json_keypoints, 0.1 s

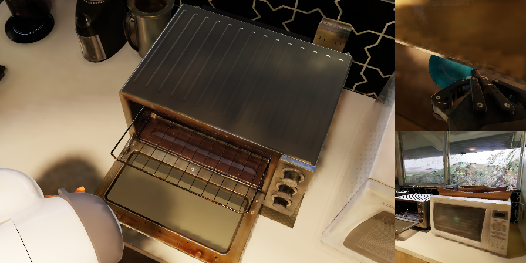R 482 -190 80, -27 -9 -96, 90 32 -28, 4. Camera 0 -143 1145, 28 -46 -84, -85 -52 0
{"arm": {"points": [514.5, -178.8, 195.3, 471.7, -193.9, 83.6, 493.1, -186.4, 76.9]}}

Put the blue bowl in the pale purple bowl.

{"arm": {"points": [513.9, -180.1, 197.4, 472.9, -194.5, 85.1, 491.0, -188.1, 79.4]}}
